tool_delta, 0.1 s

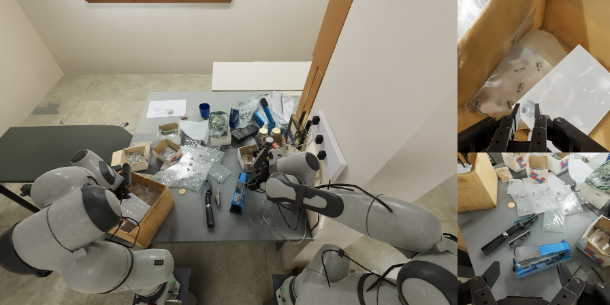R 105 848 537, -51 79 33, 55 1 83, 88. L -507 977 519, 17 98 5, 27 0 -96, 25. Camera 1127, 0 77 63, 100 0 0

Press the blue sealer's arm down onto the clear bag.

R500500500500500500501 L500500500500500500481
